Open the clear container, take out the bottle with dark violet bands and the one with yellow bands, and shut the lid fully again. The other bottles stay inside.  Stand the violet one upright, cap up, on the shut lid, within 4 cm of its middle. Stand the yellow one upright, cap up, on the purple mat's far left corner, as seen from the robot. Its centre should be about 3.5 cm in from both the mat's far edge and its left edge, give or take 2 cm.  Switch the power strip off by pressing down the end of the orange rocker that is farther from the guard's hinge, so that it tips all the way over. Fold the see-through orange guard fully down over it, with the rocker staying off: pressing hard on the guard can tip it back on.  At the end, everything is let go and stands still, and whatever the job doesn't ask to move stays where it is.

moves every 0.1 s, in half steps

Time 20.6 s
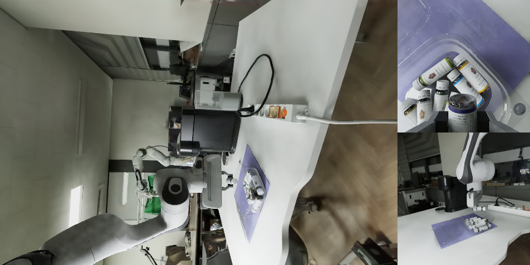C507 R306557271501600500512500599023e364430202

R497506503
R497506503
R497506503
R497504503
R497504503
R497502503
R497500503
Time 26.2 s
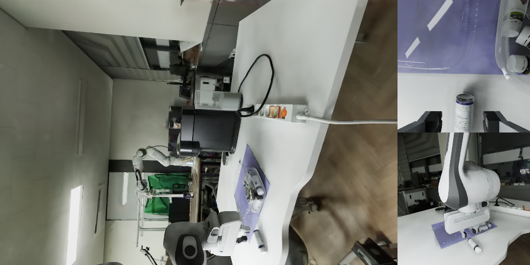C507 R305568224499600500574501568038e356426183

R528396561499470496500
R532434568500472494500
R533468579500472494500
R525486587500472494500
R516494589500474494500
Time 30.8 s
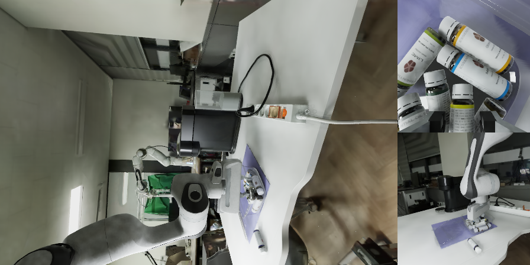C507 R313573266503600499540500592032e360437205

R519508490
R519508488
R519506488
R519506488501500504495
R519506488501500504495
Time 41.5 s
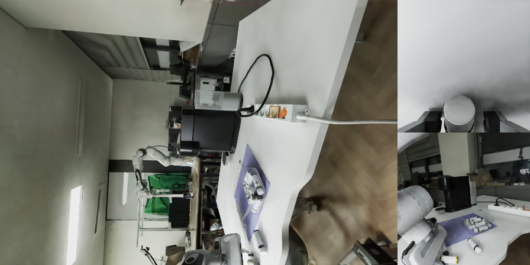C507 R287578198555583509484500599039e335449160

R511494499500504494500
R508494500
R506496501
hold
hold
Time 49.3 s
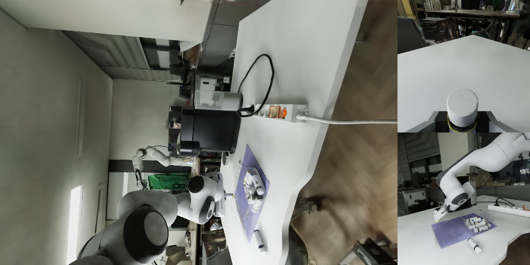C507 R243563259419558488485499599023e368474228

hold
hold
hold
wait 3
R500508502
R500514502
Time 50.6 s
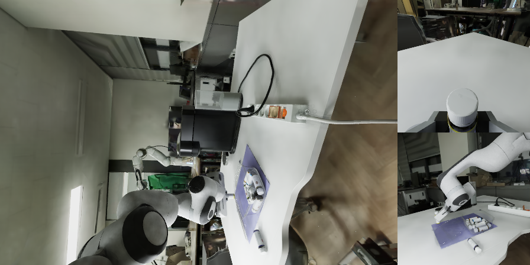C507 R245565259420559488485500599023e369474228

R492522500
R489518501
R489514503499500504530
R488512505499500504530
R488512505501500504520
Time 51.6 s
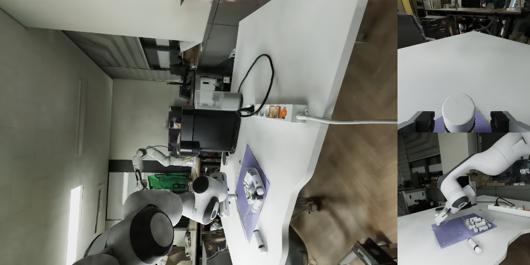C507 R244568259420558488485500599052e368477228

R495498503
R498496501
R500494500
R500496498
R503498497
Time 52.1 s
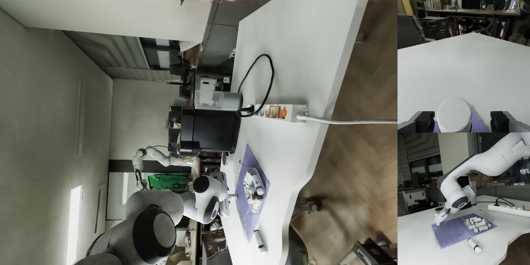C507 R243568259419558488485499599052e368477228

R502498499
R502498499
R502498499
R503498497
R503498497
R503498497
R503498497
R503498497
R503498497
R532480498498504493500
R560460499497508487500
R587450491496516476500
R604446481496522466500
R588460479497518470500
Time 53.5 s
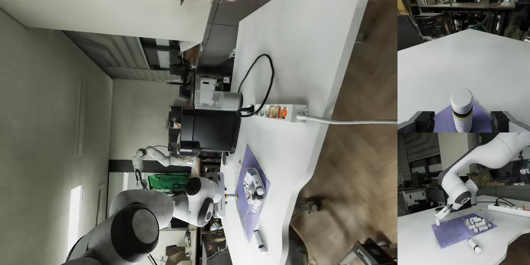C507 R251562259423564491491503600052e371467228

R583472468499520465500
R578480462498524460500
R579488456499530454500
R578482452500532452500
R576474452502534453500
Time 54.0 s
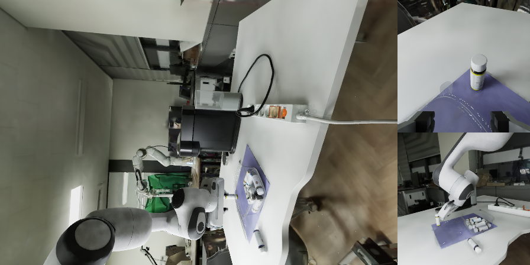C507 R264561251440580498506507600052e365448217

R576468452501534455500
R579468448499534456500
R582470447496534458500
R587476444495536462500
R592484441495538464500
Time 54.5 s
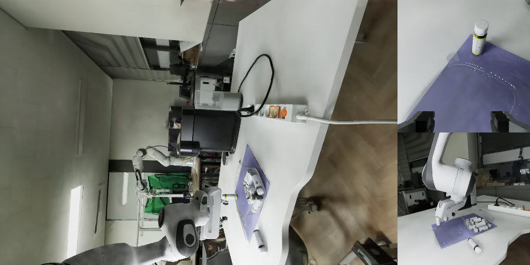C507 R276558242465593507529504596052e355432191

R595494438496540468500
R596500438495540472500
R575498451497530481500
R573500451497530487495
R575502449496532491495
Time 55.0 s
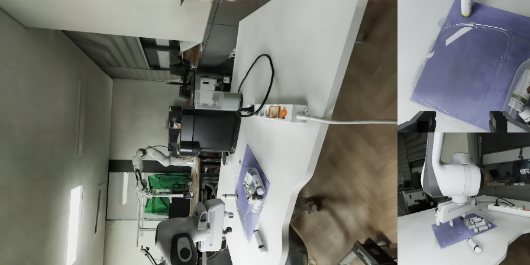C507 R290559232481598510551501586047e353426177

R567502455498530493500
R570502452497532495500
R566502453500532498500
R563502454500532498500
R546498466502524500500
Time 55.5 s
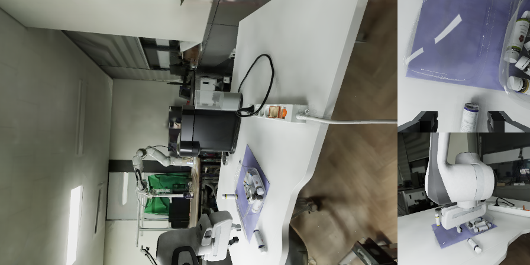C507 R302562224488599510566500575046e355423172

R540496473502520500495
R533494477502518500495
R532494479502518500500
R528494480503516503500
R525494482503514503500
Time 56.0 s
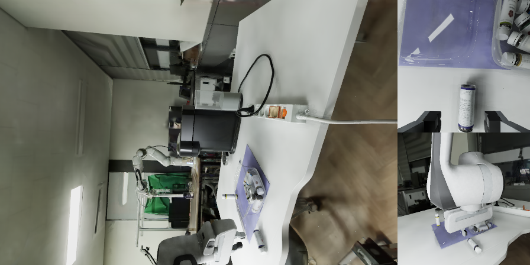C507 R307563220490599510573500569040e355422170

R521494483503514503500
R519494482501512502500
R517494482501512502500
R517494484501512502500
R512492486503508503500
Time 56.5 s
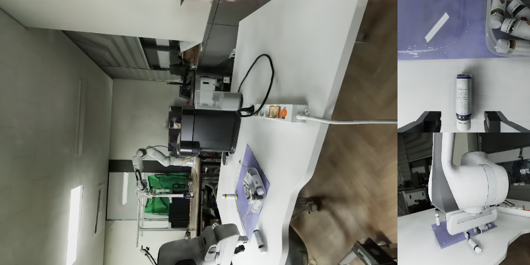C507 R310564218492599510577500564040e356422169

R509490490503506503500
R504490493503504503500
R503490495
R503490497
R503490497
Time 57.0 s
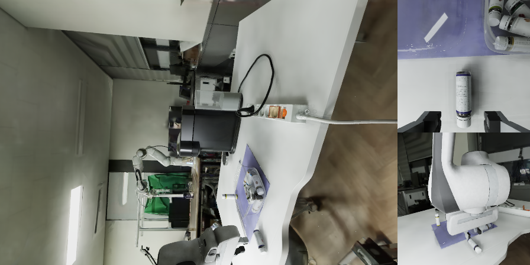C507 R311564217492599511578500562040e356422168

R503492497
R502494499
R502496500
hold
hold
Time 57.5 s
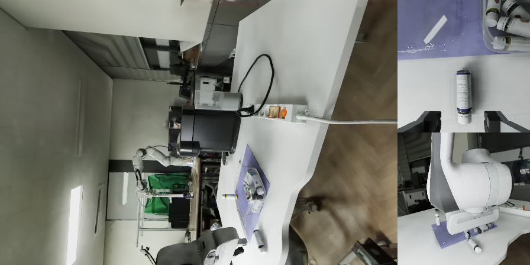C507 R311562216491599512579500561040e357421167

hold
hold
hold
hold
R497524505510498509500
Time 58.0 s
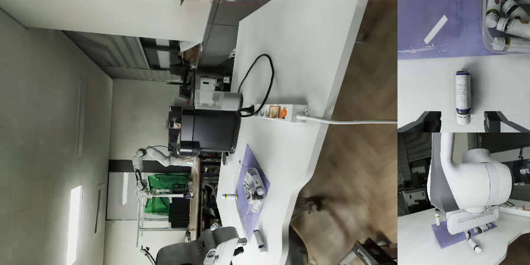C507 R311562217490599513579500562040e356421168

R496542509517498515500
R496548509517498515500
R499568512514500510500
R497576514509502506500
R491576510507500506500
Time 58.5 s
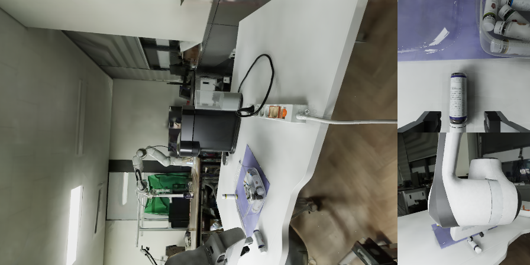C507 R313568218483596523578498563040e355426182

R480564505503500505500
R475558502500500506500
R473550501499502506500
R473544501498502508500
R475538502496504507500
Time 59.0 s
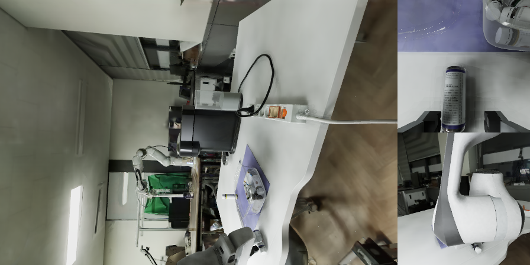C507 R313575218483595525576497565040e352433189

R475534502496504507500e485532519
R477528502497504505500e486526513
R481526503497504505500
R481522501497504503495
R479520501497504503495
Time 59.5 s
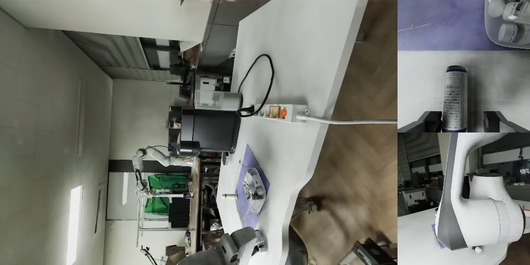C507 R313576218482595525577498564035e352434190

R479520501497504503490
R479520501497504503490
R481520501497502503495
R487518501498502501490
R492518500498502501490
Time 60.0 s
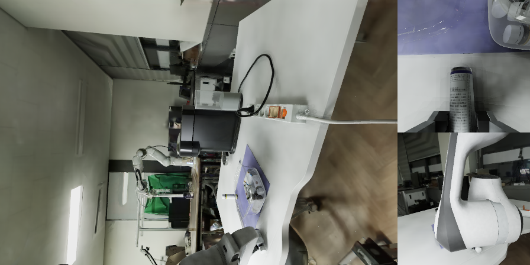C507 R311577218481595525577499563023e351435190

R494514500498500501490
R496514501498500501495
R496514501498500500495
R495504505498502500495
R496494509498506500505
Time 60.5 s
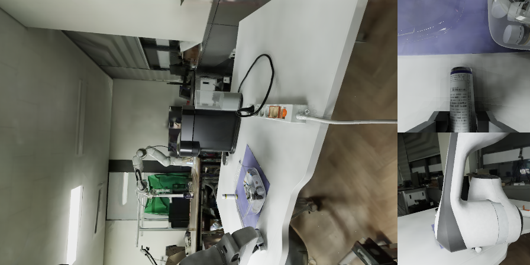C507 R311577218481595525578499563023e351435190

R496494509
R496494507
R497494505
R500494502
R502494500
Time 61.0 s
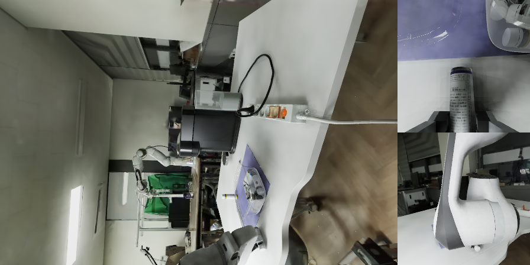C507 R310577219481595525579500561023e350435190

R502494499
R502494499
R502494499
R502494499
R504494499
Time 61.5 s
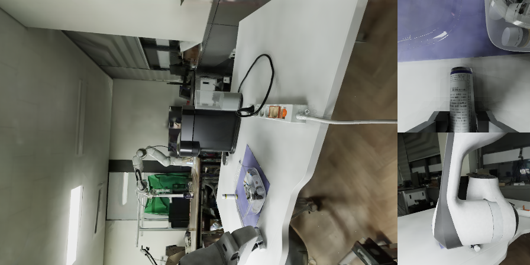C507 R310577219482595524580500560023e350435189

R504494499
R504494499
R502494499
R502494499
R493496511
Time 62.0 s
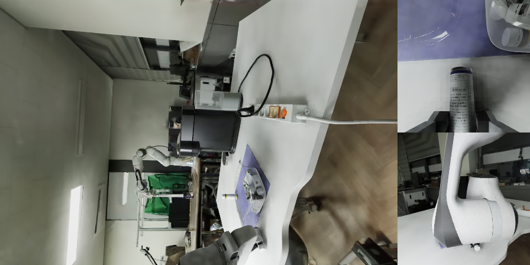C507 R310577219482595524579500561023e350435189

R486496521
R477498533
R467498539
R460500543
R458502543
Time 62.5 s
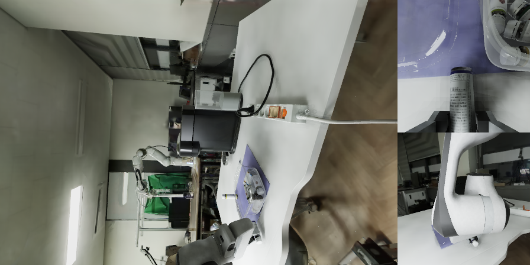C507 R307575225482596523579500561023e350435187

R468504529
R479504517
R478502496
R471498484
R459488473
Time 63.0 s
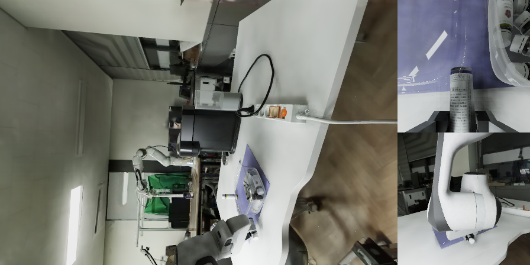C507 R303574226482596523579500561023e349434183

R449478466
R450460469
R457446473
R471432482
R486426490
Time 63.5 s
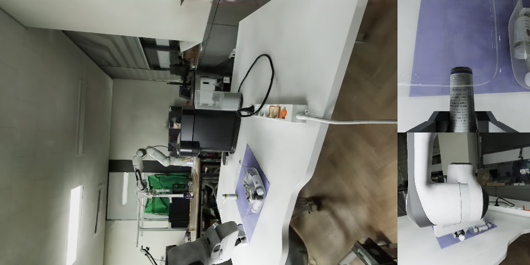C507 R294567221482595523578500563023e347431168

R508424502e541448455
R529426509
R546434520
R558438525
R564450531
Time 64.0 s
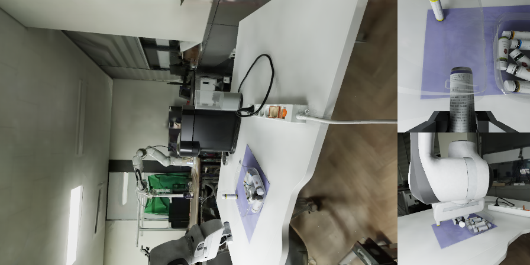C507 R296552224481595524579501561023e355422162

R568458534
R572476539
R572488541
R558496533
R549504533
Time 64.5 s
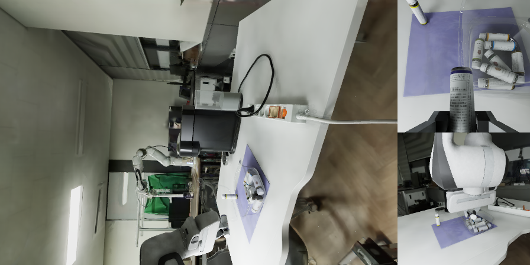C507 R307548230482596523580501560023e362416166

R541508527
R535512525506496501500
R533512525506498501500
R526508519506498501500
R525488517
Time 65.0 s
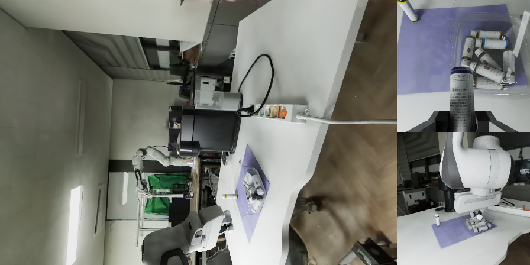C507 R312550234482596522579501561023e364416173

R523472516
R518472511
R515478506
R513490499
R511498499
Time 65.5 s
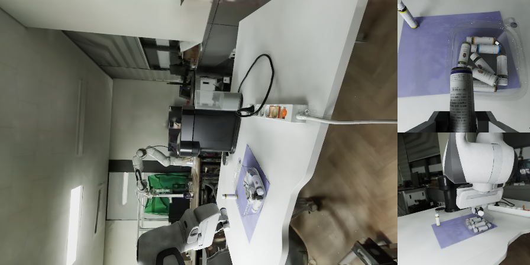C507 R314546236480595524580502560023e367414172

R511502499
R508502500
R508500502
R503498503
hold
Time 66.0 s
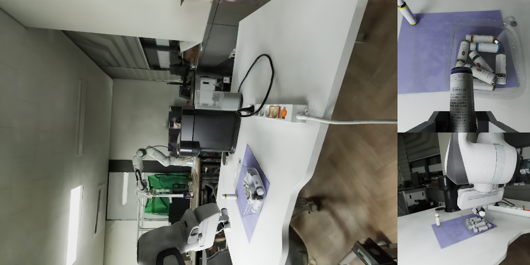C507 R315546236481595524578500562023e367414172

hold
hold
hold
hold
hold
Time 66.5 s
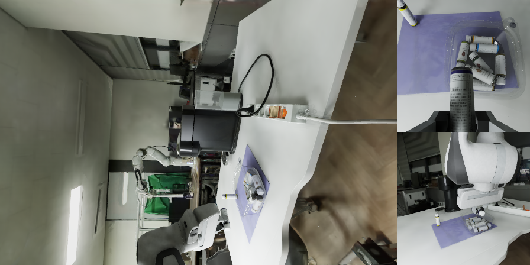C507 R315546236481595524579500562023e367414172

hold
hold
R498500510486508497500
R496500517472514495500
R492498525459518491500
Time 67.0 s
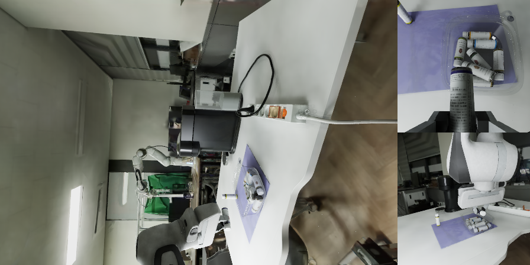C507 R316547236484597518582502558023e367414171

R484494531454520492500
R478492536452522494500
R476492537452522494500
R475496539453520492500
R478502544453520492500
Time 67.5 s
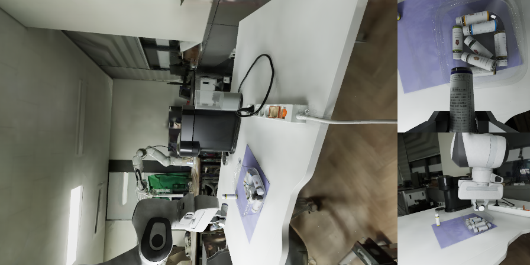C507 R315544239488599493588514544023e369413174

R478510546453520490500
R477516548454520488500
R475520547454520488500
R472520546451520489500
R468522545451520491500
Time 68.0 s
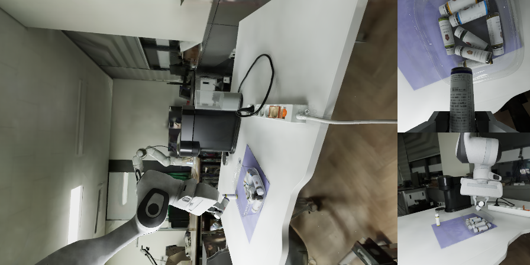C507 R315542246492593463595518524023e364419183

R462522542450522493500
R460524541450522495500
R458524541449522497500
R458524541449522499500
R458524541449522499500
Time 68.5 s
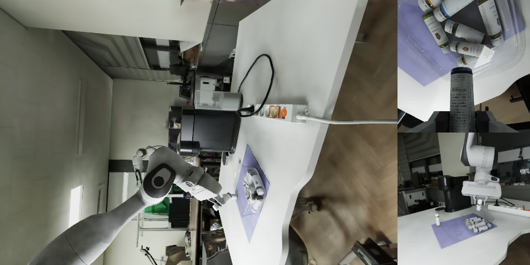C507 R314542251491579439599515504023e359430195

R458524541446522501500
R458524541446522501500
R458524541446522501500
R460522543448522501500
R460520541450520504500
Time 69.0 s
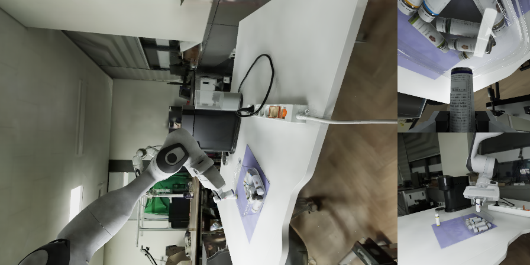C507 R312544256484559421599507485023e358444209

R463518538455518505500
R467516533459516506500
R467512531463514507500
R468508529465514509500
R471506526468512510500
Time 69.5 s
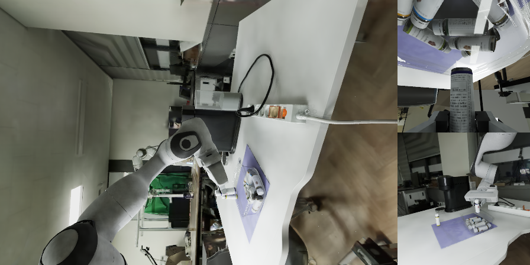C507 R309546260477542412596498474023e361456218

R473504524474510512500
R476504521478508513500
R477502517482506512500
R480500513486504513500
R481498512490502514500
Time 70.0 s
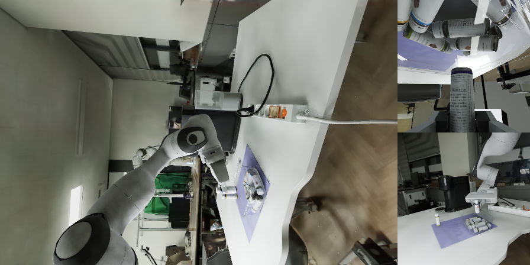C507 R309547262474536410595495471023e362462222

R481496510492502516500
R481496510492502516500
R483496508490502516500
R487500509493502513500
R491502510496500509500
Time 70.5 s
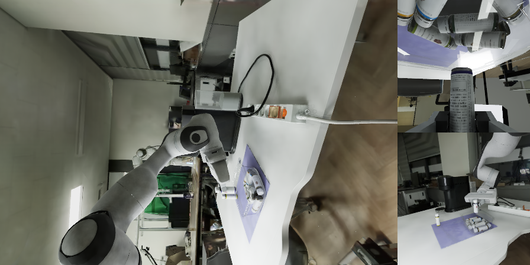C507 R307547262472531409595498469023e363464223

R494500509500500506500
R495496505
R496494501
R497494497
R499496496
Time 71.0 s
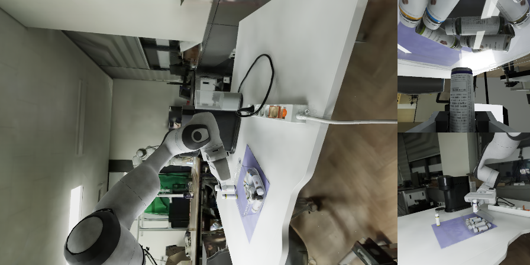C507 R306547264471531409595500469023e364467224

R501498494
R501500494
R501498494
R503500495
R503500497
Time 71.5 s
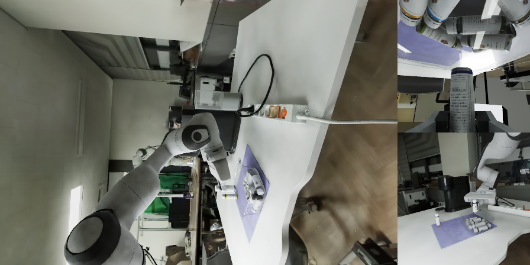C507 R306547263471531409595500470023e364467224

R505500497
R505498497
R504498499
hold
hold
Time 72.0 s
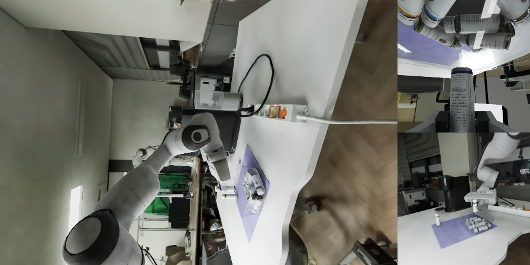C507 R306546263471530409595500470023e364466224

hold
hold
R500504500
R500504500
R500504500
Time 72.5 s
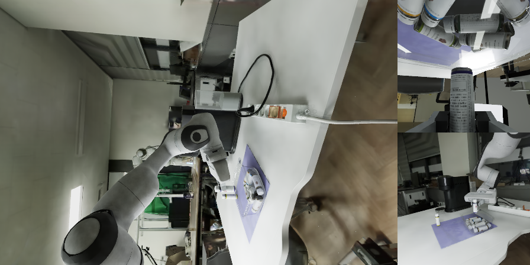C507 R306546263471531409595500469023e364465224

hold
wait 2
R500508502
R500514502
R500520502
R498524500
